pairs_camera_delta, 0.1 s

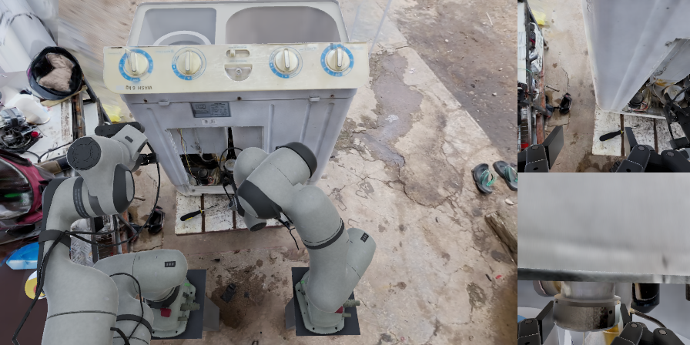R -121 -31 1353, -35 -67 65, -93 32 -18, 65. L -369 -35 957, -3 0 100, 99 -13 3, 65. Camera 1361, 0 -49 -87

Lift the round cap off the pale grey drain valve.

R: position x=+0 y=-7 z=-12 grip=-40 | L: position x=+19 y=+15 z=-6 rotation rx=+0.4 ry=-2.8 rz=-9.3 grip=-41
